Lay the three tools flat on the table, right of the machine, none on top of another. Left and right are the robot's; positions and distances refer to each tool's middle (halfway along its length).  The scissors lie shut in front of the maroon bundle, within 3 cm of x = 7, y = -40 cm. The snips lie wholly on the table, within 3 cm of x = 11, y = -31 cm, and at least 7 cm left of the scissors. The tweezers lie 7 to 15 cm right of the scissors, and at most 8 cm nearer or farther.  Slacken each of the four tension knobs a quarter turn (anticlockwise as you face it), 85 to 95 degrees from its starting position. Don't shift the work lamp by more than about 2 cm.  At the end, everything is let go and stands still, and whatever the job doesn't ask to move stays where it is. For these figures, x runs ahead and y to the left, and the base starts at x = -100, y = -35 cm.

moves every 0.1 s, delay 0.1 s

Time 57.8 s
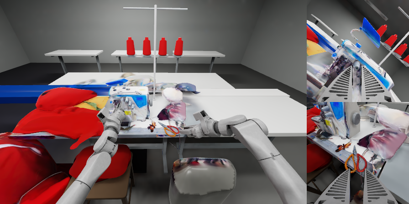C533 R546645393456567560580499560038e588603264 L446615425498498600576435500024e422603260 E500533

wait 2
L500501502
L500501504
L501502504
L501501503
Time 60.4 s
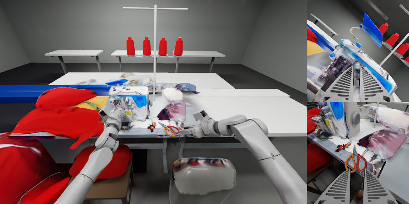C533 R546645393456567560580499560038e588603264 L446615430498498600576435500016e423603265 E500533

L500501500500500500495
L500501500500500495505
L500501500500500489500
L500500500500500478500
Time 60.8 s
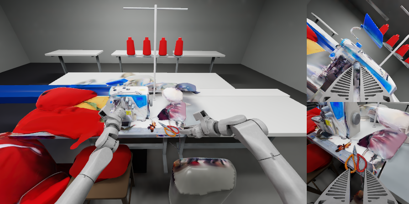C533 R546645393456567560580499560038e588603264 L446615430498498600573432500016e424603264 E500533

L500500500500500469500
L500501500500500462500
L500501500500500458500
L501501500500500457500e529509491
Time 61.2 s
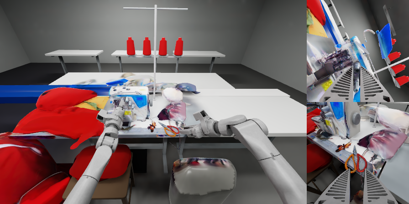C533 R546645393456567560580499560038e588603264 L446615430498498600533406499016e430606262 E500533

L501501500500499458500e531508492
L501501500500499459500
L501500500500500461500
L502500500500501465500
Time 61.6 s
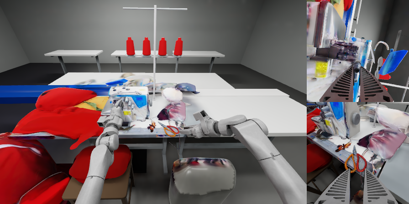C533 R547645393456567560580499560038e588603264 L446616430496499600473404498016e441608260 E500533

L505500501500501469500 B502500506
L507500501500501477500 B502500509
L509500502500502484500 B502500510
L510500502500502492500e497500502 B502500511
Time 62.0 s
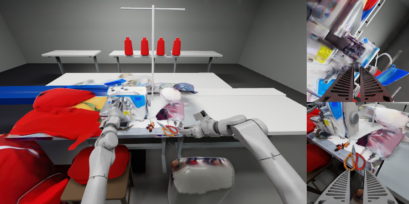C533 R546645393456567560580499560038e588603264 L444616430494500600438421496016e446609259 E500533

L510500502500502498500e494500502 B502500511
L509501502 B502500511
L509500502 B502500510
L509500502 B502500510
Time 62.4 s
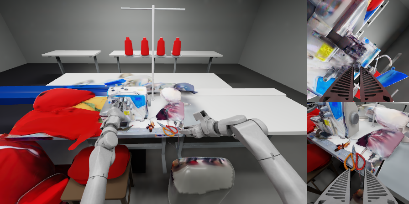C533 R546645393456567560580499560038e588603264 L444616430494500600435424496016e446609259 E500533

L509500502 B502500511
L509500502 B502500511
L509500502 B502500511
L509500502 B502500510
L509500502 B502500510
L509500503 B501500510
L508501503 B500501509
L507501504 B499501508
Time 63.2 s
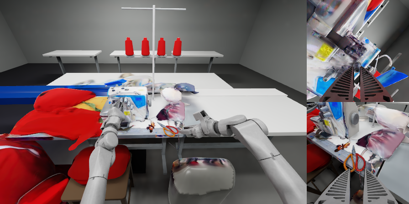C533 R546645393456567560580499560038e588603264 L445616429495500600435424497016e446609258 E500533

L505501505 B498501506
L503501506
L501501507 B494501502
L498501508 B492501500
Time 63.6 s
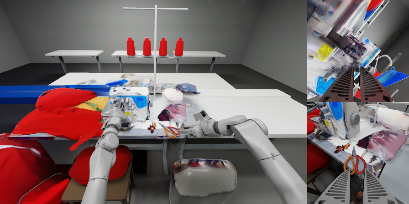C533 R546645393456567560580499560038e588603264 L447616428496500600435424498016e446609257 E500533

L497500509 B490501498
L495501510 B488501496
L494501512 B486501494
L492501514 B483501493
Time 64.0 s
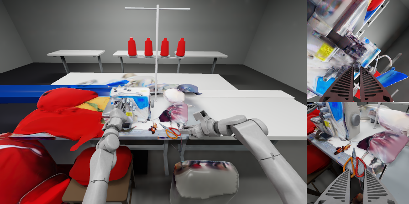C533 R547644391456567560580499560038e588603262 L450615425498500600435424499016e447609254 E500533

L491501517 B481501492
L490501519 B478502491
L488501521 B475502490
L487501524 B472502488
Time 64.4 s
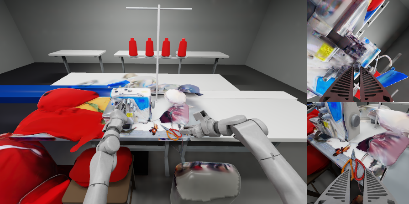C533 R544644391456567560580499560038e585603262 L448615422498500600435424499016e445609251 E500533

L485501526 B469502487
L484501528 B466502486
L482500531 B463503484
L481500533 B461503483
